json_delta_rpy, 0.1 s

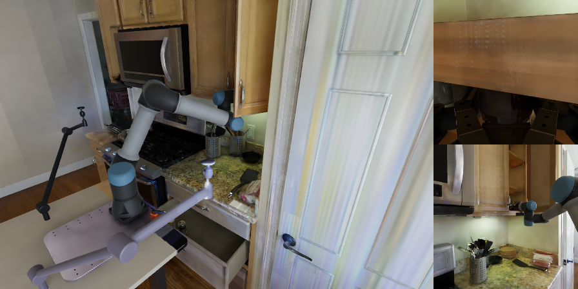R 786 -262 550, 93 -38 1, 38 93 0, 55. Camera -402 -888 790, 71 57 -40, 63 -78 0

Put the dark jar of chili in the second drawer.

{"arm": {"position": {"x": -3.5, "y": 1.2, "z": 7.6}, "grip": 0.17}}
